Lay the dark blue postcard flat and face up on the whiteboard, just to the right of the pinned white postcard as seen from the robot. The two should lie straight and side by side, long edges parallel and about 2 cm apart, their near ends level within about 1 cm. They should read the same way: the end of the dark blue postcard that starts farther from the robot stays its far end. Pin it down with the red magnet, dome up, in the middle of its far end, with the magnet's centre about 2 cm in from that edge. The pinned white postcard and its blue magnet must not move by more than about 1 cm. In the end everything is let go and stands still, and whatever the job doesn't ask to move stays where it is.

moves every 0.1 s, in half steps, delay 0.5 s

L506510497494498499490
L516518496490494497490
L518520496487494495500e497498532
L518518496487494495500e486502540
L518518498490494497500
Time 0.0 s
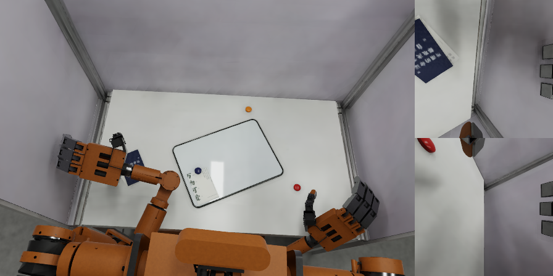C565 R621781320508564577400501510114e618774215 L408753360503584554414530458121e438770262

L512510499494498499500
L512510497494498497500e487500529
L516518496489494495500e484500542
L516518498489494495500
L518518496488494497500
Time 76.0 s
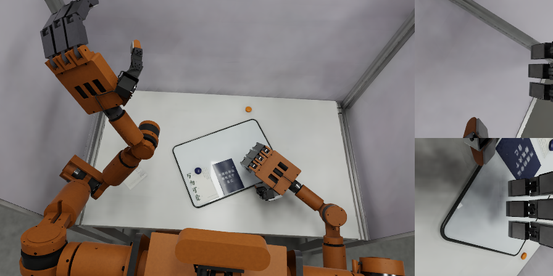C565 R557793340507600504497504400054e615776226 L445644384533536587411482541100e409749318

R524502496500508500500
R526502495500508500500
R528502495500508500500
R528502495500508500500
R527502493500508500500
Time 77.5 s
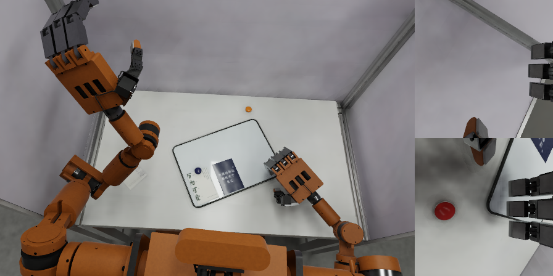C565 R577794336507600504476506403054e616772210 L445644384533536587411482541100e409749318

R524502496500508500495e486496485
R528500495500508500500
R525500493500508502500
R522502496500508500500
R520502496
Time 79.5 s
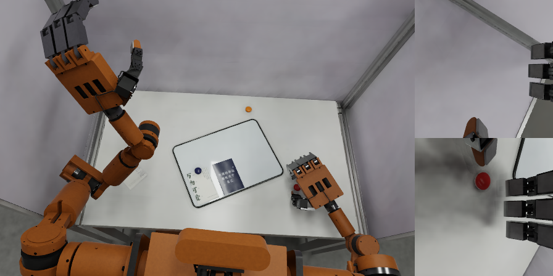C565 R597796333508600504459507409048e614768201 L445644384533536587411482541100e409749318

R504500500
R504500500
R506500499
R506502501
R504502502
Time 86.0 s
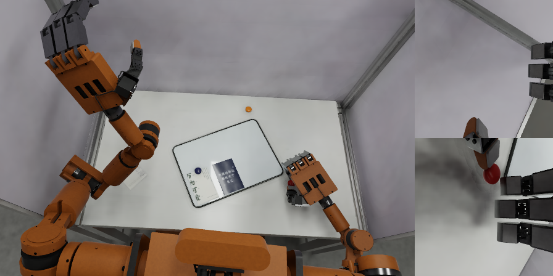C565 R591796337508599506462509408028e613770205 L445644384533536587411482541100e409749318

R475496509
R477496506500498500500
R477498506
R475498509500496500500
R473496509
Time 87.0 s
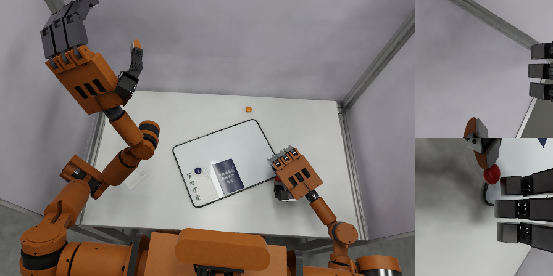C565 R577794341508599506467509406028e609772211 L445644384533536587411482541100e409749318

R475498509
R473498509500496500500
R473498509
R473500509
R473500509502498500500
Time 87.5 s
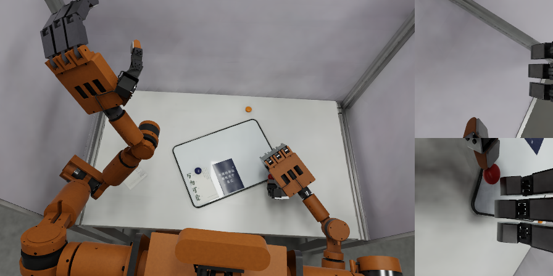C565 R570793343508599506469508405028e607774214 L445644384533536587411482541100e409749318

R477498506502496500500
R477498506
R473500509500498500500
R473500507498496500500
R475500509
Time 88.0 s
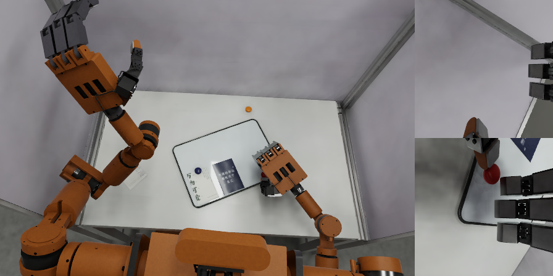C565 R563793345508599507472509405028e604775217 L445644384533536587411482541100e409749318

R473500509502498500500
R473500507500496500500
R477500506
R477500508
R473500509502496500500
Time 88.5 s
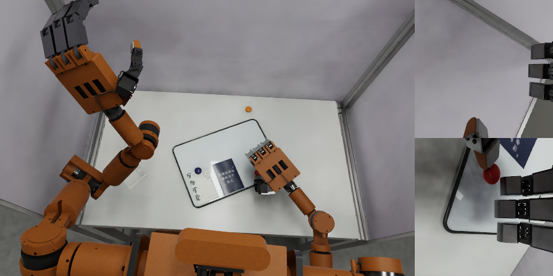C565 R557793347508599507474508404028e601775220 L445644384533536587411482541100e409749318

R473502509
R475502509
R473502507498498500500
R473500507500496500500
R475500509
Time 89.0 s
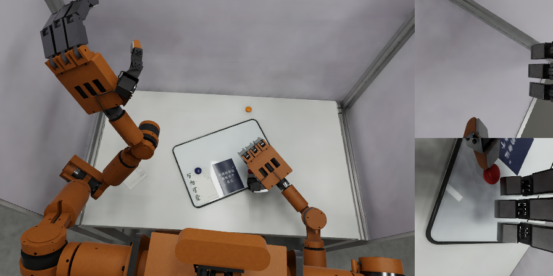C565 R550793349508599507477509403028e597776223 L445644384533536587411482541100e409749318

R475502509500498500500
R475502507500496500500
R475500509
R473502509500498500500
R473502507500496500500
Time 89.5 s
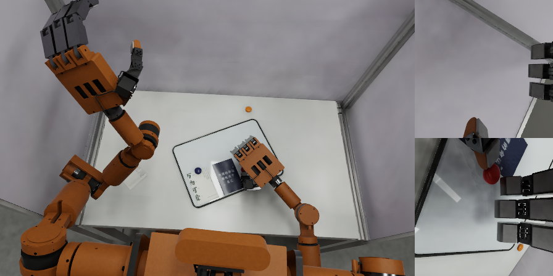C565 R542794351508599507479509403028e594776227 L445644384533536587411482541100e409749318

R475502507
R479502506
R484500504
R486500505500498500500
R484502506
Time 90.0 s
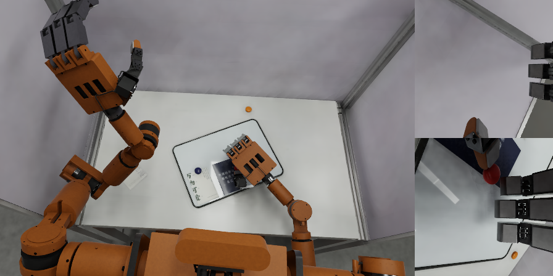C565 R536795353507599507482509402028e591776230 L445644384533536587411482541100e409749318

R484502506
R484502504500498500500e507502511
R488502503e511504513
R488500503
R490500503500498500500
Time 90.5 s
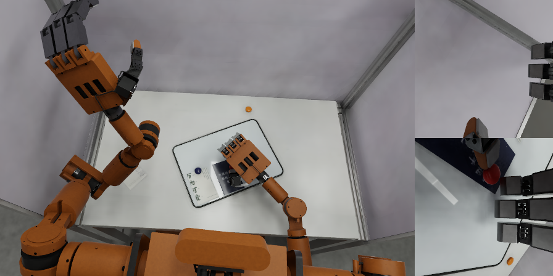C565 R531795355507599508484509402028e589776233 L445644384533536587411482541100e409749318

R490500503
R492500505
R492502503
R492502503
R492500501e513502507
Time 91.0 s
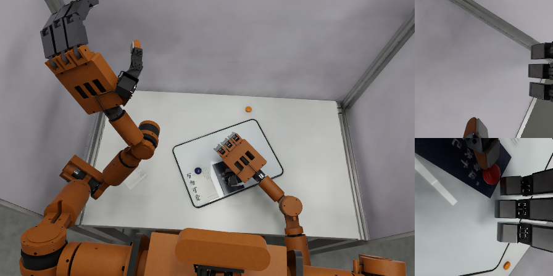C565 R527796356507599508485509402028e589776234 L445644384533536587411482541100e409749318

R494500501500498502500e515504509
R496500502
R496500502
R496500500
R494500501
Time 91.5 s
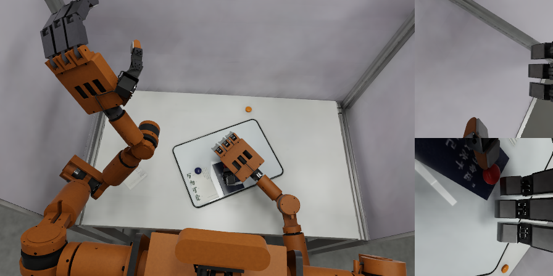C565 R525796356507599508486509401028e589776236 L445644384533536587411482541100e409749318

R494500503
R496500502
R496500500e511502507
R496500500e513502507
R494500501500498498500
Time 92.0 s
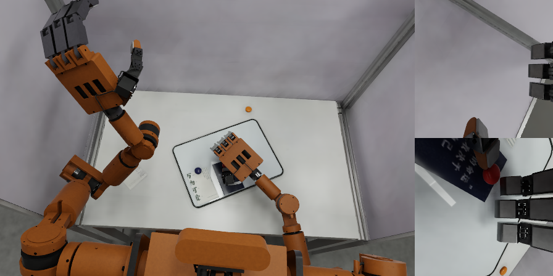C565 R524796357506599508486509401028e590776237 L445644384533536587411482541100e409749318

R496500502
hold
hold
hold
hold
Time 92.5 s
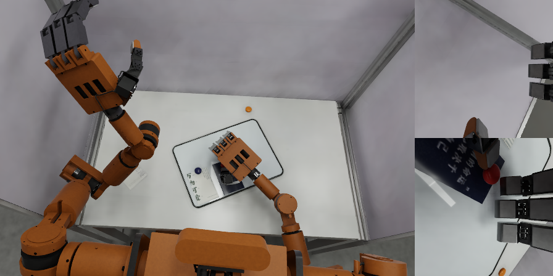C565 R522796357507599508486509401028e591776238 L445644384533536587411482541100e409749318

hold
R498502500
R498504500
R500506502
R500506502
R500504500
R498504500
R498506500
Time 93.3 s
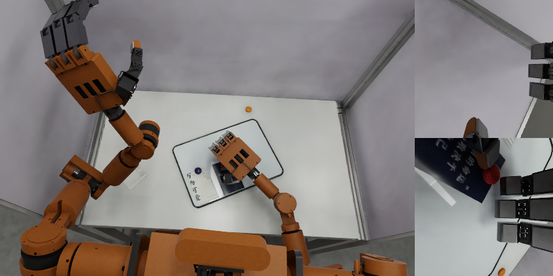C565 R522797357507599508487509401028e591776238 L445644384533536587411482541100e409749318

R500504500
R500502502
R500506500
R500506500
Re510502503
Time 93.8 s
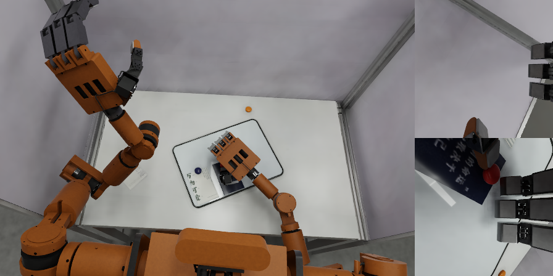C565 R522798357507599508487509401028e591776239 L445644384533536587411482541100e409749318

Re510502503
hold
hold
hold
R500498500500500500512
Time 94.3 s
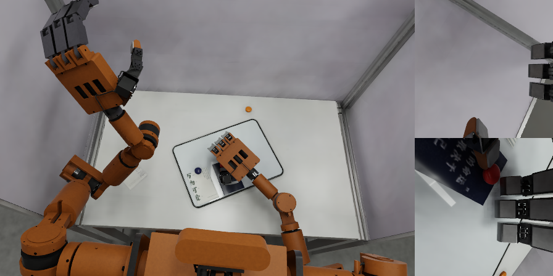C565 R521799358507599508487509401028e592776239 L445644384533536587411482541100e409749318

R500498500500500500512
R500492500500500500512
R500484500500500500511
R502476500500500500510
R500472500500500500509
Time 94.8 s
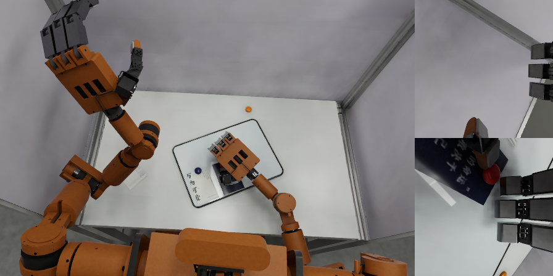C565 R522799358507599508487509401033e593777239 L445644384533536587411482541100e409749318

R500472502
R500472502
R502472500
R502472500
R500484502e507502505
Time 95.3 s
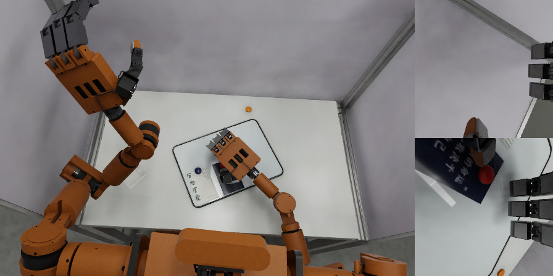C565 R522795358507599507487508401057e592776239 L445644384533536587411482541100e409749318

R500484500500500500518e509502505
R502476500502500500518
R502472502
R500472500
R500472500
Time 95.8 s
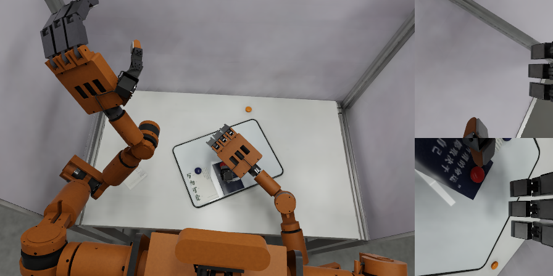C565 R522788358507599508487509401057e588776240 L445644384533536587411482541100e409749318

R500472502
R500476502e503500512
R500486500e509502509
R502496502
hold
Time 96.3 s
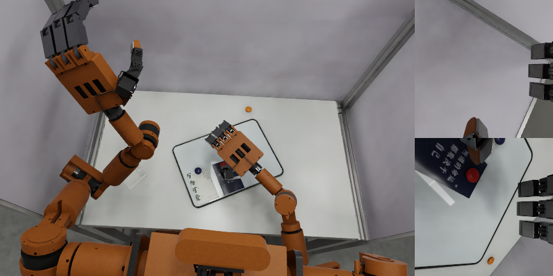C565 R522782357507599508487509401074e588776241 L445644384533536587411482541100e409749318

hold
hold
hold
hold
hold
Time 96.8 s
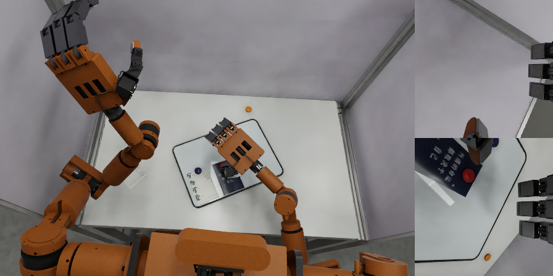C565 R521778358507599508487509401074e587775242 L445644384533536587411482541100e409749318

hold
hold
hold
hold
hold
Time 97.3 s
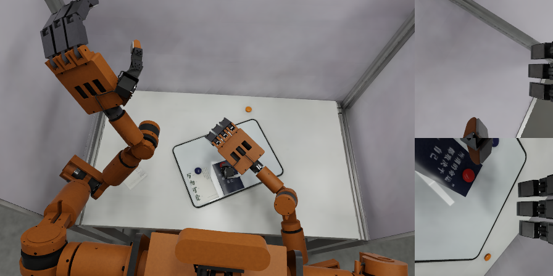C565 R521778358507599508487509401074e587775242 L445644384533536587411482541100e409749318

hold
hold
hold
hold
hold
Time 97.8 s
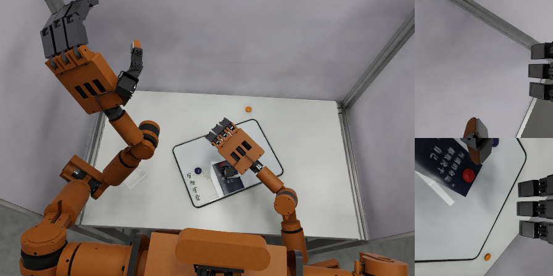C565 R521778358507599508487509401074e587775242 L445644384533536587411482541100e409749318

done
